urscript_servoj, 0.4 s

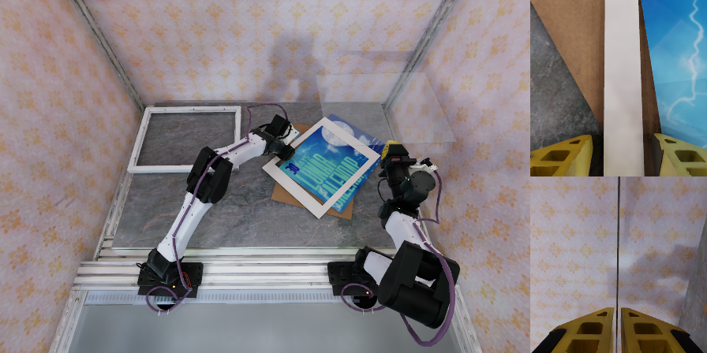R joints -26 63 19 49 -26 92, 340 -385 249, 100 1 7, 7 1 -100, 2. L joints -34 147 120 -28 6 8, 487 -89 16, 39 -43 -81, -73 -68 0, 38. Camera -112 3 852, 49 0 -87, 0 -100 0
servoj([-0.4536, 1.0961, 0.3293, 0.8504, -0.4519, 1.6128]) # right
rq_move(249) # right
servoj([-0.5923, 2.5581, 2.1017, -0.4921, 0.1007, 0.1368]) # left
rq_move(150) # left

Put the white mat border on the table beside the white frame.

rq_move(255) # right
servoj([-0.5916, 2.5620, 2.0893, -0.5199, 0.1058, 0.1442]) # left
rq_move(255) # left
